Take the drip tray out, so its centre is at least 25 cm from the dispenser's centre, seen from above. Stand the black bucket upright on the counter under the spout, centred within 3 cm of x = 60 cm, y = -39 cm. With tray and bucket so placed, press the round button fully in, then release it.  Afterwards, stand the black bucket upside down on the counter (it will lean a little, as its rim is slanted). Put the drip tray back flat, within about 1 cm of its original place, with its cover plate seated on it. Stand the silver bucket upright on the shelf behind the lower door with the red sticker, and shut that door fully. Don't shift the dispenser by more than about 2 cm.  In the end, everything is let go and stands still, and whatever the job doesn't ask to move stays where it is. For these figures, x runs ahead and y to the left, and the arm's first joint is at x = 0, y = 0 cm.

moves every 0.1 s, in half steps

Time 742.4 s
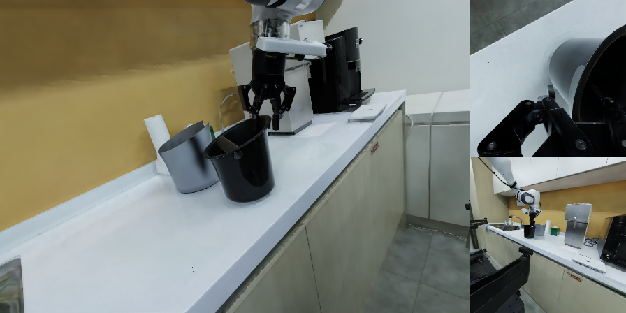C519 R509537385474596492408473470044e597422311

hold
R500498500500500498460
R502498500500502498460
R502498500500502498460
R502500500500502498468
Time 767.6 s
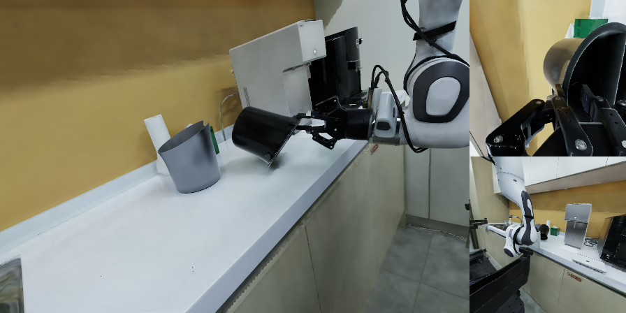C519 R533541404414484549486599508027e605435344

R554560464479498461508
R549564467477498462515
R543558470475498464509
R534548475478500471507
R527540479479500475506
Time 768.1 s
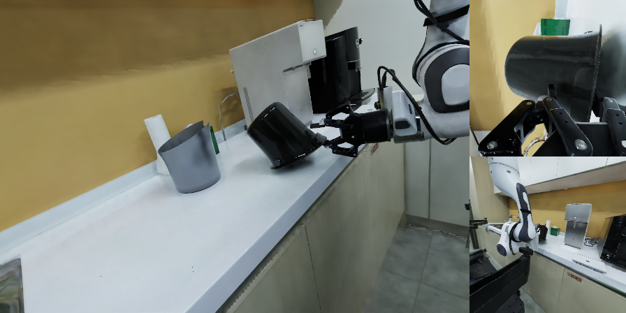C519 R540551401413505549506600499044e606431338

R521534482482500479506
R517532485482500479505
R514528485485500483500
R512524486485500483500
R510524488483500483500
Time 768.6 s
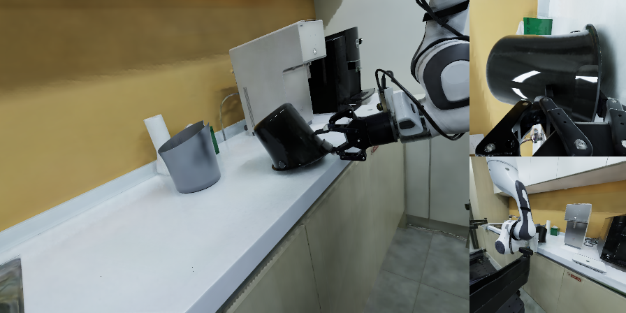C519 R542557399414516549515599494049e606430336

R508522490482500481500
R508522490482500481500
R505514493485502484500
R503508495488502490500
R502506498491502494500
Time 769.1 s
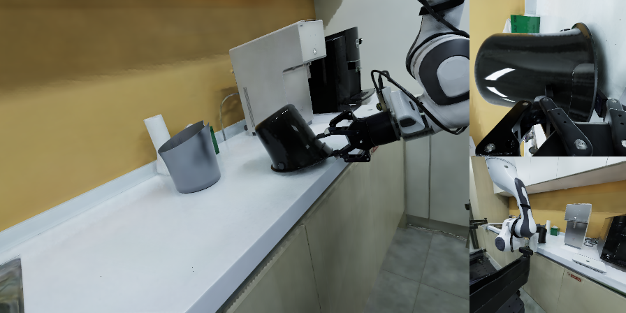C519 R543559398415524547522597491049e605429333

R502506498491502494500
R504506497491504494500
R502506498491504494500
R502502500493504495500
hold
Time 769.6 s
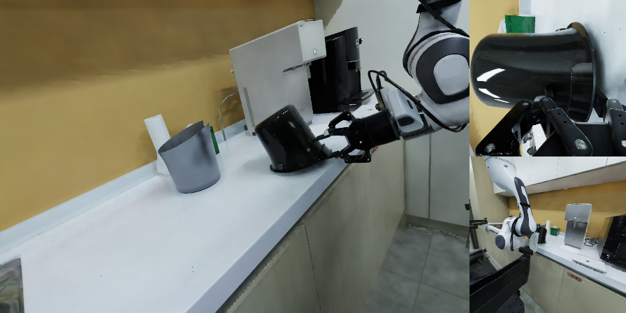C519 R542560398416527547524596487049e605428332

R504498501
R506498501
R506500499
R504502499
R504502497
